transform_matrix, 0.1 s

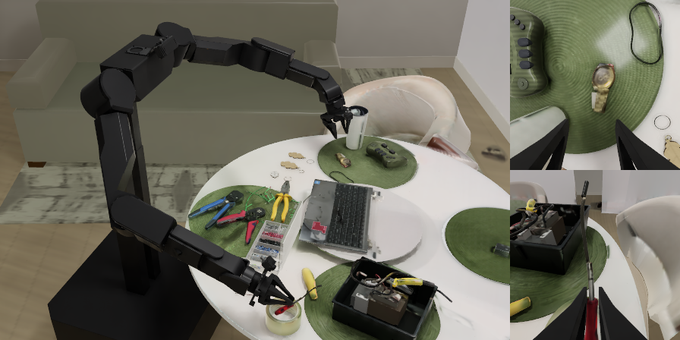R 635 -440 105, 95 -1 -30, -2 -100 -1, 11. L 577 423 118, 34 -8 -94, -66 -73 -18, 46. Camera 909 -1469 1244, -28 78 -56, 94 34 0
right matrix: 0.298 -0.019 0.954 0.635 -0.017 -1.000 -0.014 -0.440 0.954 -0.012 -0.298 0.105; gripper: 0.011
left matrix: 0.669 -0.662 0.339 0.577 -0.680 -0.729 -0.080 0.423 0.300 -0.177 -0.937 0.118; gripper: 0.046

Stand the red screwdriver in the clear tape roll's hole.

right matrix: 0.304 -0.010 0.953 0.637 -0.006 -1.000 -0.008 -0.434 0.953 -0.003 -0.304 0.090; gripper: 0.000
left matrix: 0.670 -0.662 0.338 0.577 -0.680 -0.729 -0.079 0.423 0.298 -0.177 -0.938 0.118; gripper: 0.048
